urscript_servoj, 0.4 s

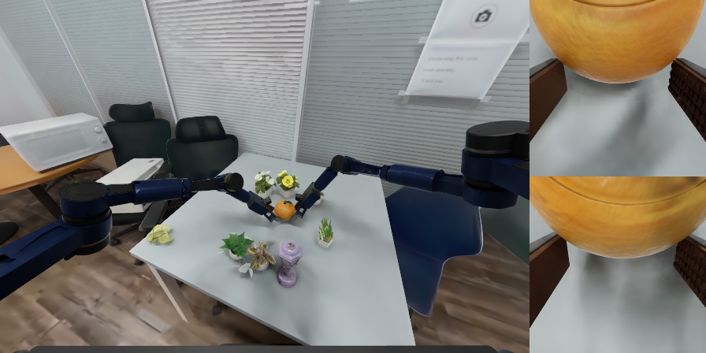R joints -11 69 -37 125 56 -59, 630 -144 45, 11 41 -90, 96 -26 0, 63. L joints 8 87 -39 -126 32 42, 627 -54 44, 23 -65 -72, -94 -34 0, 65. Torso joints 30. Base. Camera 14 -1 668, 83 0 -55, 0 -100 0
servoj([-0.1932, 1.2028, -0.6425, 2.1902, 0.9770, -1.0226]) # right
rq_move(41) # right
servoj([0.1430, 1.5222, -0.6757, -2.2019, 0.5617, 0.7297]) # left
rq_move(36) # left
set_torso([0.030])
set_base([0.000, 0.000, 0.0000])

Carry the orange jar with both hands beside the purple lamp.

servoj([-0.0911, 0.9811, -0.9453, 2.1392, 1.0095, -0.8742]) # right
rq_move(54) # right
servoj([0.0367, 1.3694, -0.9921, -1.9702, 0.5520, 0.3776]) # left
rq_move(47) # left
set_base([0.000, 0.000, 0.0024])
